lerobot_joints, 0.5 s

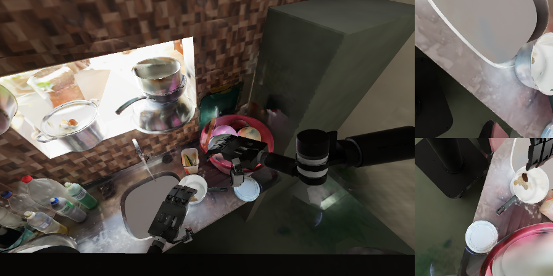R joints -11 78 -16 -101 4 44 88, 476 -89 394, -29 78 -55, 82 -9 -56, 117, tips -37 85 167, 69 210 227, 67 239 202, 66 258 170. L joints 93 95 128 67 131 -29 50, 370 109 159, 24 -88 -41, -84 -40 37, 122, tips -34 -91 164, 70 -223 214, 66 -250 189, 62 -267 155. Torso joints 294. Base. Camera 113 -1 1035, 66 1 -75, 1 -100 -1
{"right_j1.pos": -10.9, "right_j2.pos": 78.4, "right_j3.pos": -15.8, "right_j4.pos": -100.6, "right_j5.pos": 3.6, "right_j6.pos": 44.0, "right_j7.pos": 87.7, "right_grip.pos": 100, "right_thumb_x.pos": -36.7, "right_thumb_y.pos": 84.5, "right_thumb_z.pos": 167.4, "right_index_x.pos": 69.0, "right_index_y.pos": 210.4, "right_index_z.pos": 226.9, "right_middle_x.pos": 66.8, "right_middle_y.pos": 238.7, "right_middle_z.pos": 202.5, "right_ring_x.pos": 66.0, "right_ring_y.pos": 257.8, "right_ring_z.pos": 170.0, "left_j1.pos": 92.9, "left_j2.pos": 95.0, "left_j3.pos": 128.0, "left_j4.pos": 66.6, "left_j5.pos": 130.7, "left_j6.pos": -29.4, "left_j7.pos": 50.0, "left_grip.pos": 100, "left_thumb_x.pos": -34.2, "left_thumb_y.pos": -91.2, "left_thumb_z.pos": 163.9, "left_index_x.pos": 70.1, "left_index_y.pos": -223.2, "left_index_z.pos": 214.2, "left_middle_x.pos": 65.5, "left_middle_y.pos": -250.1, "left_middle_z.pos": 188.6, "left_ring_x.pos": 61.7, "left_ring_y.pos": -267.1, "left_ring_z.pos": 155.2, "t1.pos": 293.9, "forward.pos": 0.0, "left.pos": 0.0, "turn_left.pos": 0.0}

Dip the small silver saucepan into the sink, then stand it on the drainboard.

{"right_j1.pos": -10.9, "right_j2.pos": 78.4, "right_j3.pos": -15.8, "right_j4.pos": -100.6, "right_j5.pos": 3.6, "right_j6.pos": 44.0, "right_j7.pos": 87.7, "right_grip.pos": 100, "right_thumb_x.pos": -37.3, "right_thumb_y.pos": 84.6, "right_thumb_z.pos": 166.9, "right_index_x.pos": 68.7, "right_index_y.pos": 210.4, "right_index_z.pos": 226.9, "right_middle_x.pos": 65.9, "right_middle_y.pos": 238.5, "right_middle_z.pos": 202.4, "right_ring_x.pos": 65.9, "right_ring_y.pos": 257.7, "right_ring_z.pos": 170.0, "left_j1.pos": 92.9, "left_j2.pos": 95.0, "left_j3.pos": 128.0, "left_j4.pos": 66.6, "left_j5.pos": 130.7, "left_j6.pos": -29.4, "left_j7.pos": 50.0, "left_grip.pos": 100, "left_thumb_x.pos": -34.2, "left_thumb_y.pos": -91.1, "left_thumb_z.pos": 164.0, "left_index_x.pos": 69.6, "left_index_y.pos": -223.1, "left_index_z.pos": 214.2, "left_middle_x.pos": 64.8, "left_middle_y.pos": -250.0, "left_middle_z.pos": 188.6, "left_ring_x.pos": 61.7, "left_ring_y.pos": -267.1, "left_ring_z.pos": 155.2, "t1.pos": 293.9, "forward.pos": 22.7, "left.pos": 8.5, "turn_left.pos": -1.9}
